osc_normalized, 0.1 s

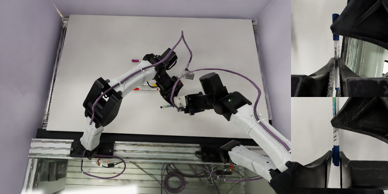R 211 -122 117, 10 60 -79, 95 17 25, 13. L 215 -68 113, -47 -67 -58, -69 -13 71, 9. Camera 3 47 880, 29 2 -96, 4 -100 -1

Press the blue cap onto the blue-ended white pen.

[-0.001, -0.010, -0.002, -0.007, 0.002, -0.001, 0.21, -0.001, 0.011, -0.008, 0.014, -0.007, -0.006, 1.00]
